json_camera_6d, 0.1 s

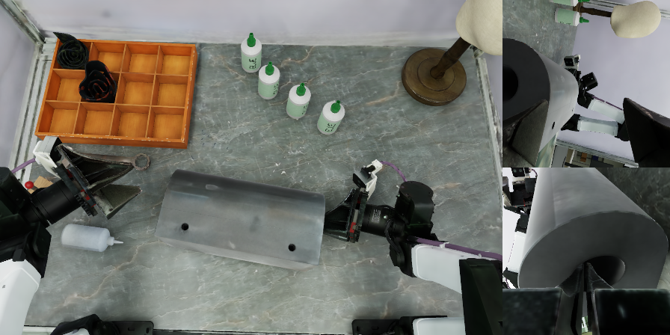R 135 114 779, -93 -20 30, 17 49 86, 0. L -226 20 682, 74 -54 40, 11 -49 -86, 81. Camera 866, 0 -29 -96
{"right": {"position": [0.135, 0.114, 0.779], "rotation": [0.314, -0.851, 0.421, 0.173, 0.488, 0.856], "gripper": 0.000}, "left": {"position": [-0.226, 0.020, 0.682], "rotation": [-0.666, -0.681, 0.304, 0.110, -0.493, -0.863], "gripper": 0.081}}

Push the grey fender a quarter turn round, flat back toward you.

{"right": {"position": [0.130, 0.081, 0.760], "rotation": [0.285, -0.906, 0.314, 0.133, 0.362, 0.923], "gripper": 0.000}, "left": {"position": [-0.226, 0.020, 0.682], "rotation": [-0.666, -0.681, 0.304, 0.110, -0.493, -0.863], "gripper": 0.082}}
